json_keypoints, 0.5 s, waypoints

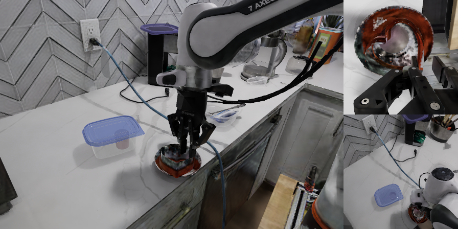R 359 120 83, -17 22 -96, -98 10 19, 28. Camera 143 513 470, 48 -70 -53, -80 -60 5
{"arm": {"points": [378.8, 93.1, 197.9, 382.2, 117.6, 78.1, 335.6, 122.2, 87.2]}}

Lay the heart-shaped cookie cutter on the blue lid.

{"arm": {"points": [372.5, 99.6, 173.3, 376.7, 124.2, 53.6, 330.3, 128.6, 62.3]}}
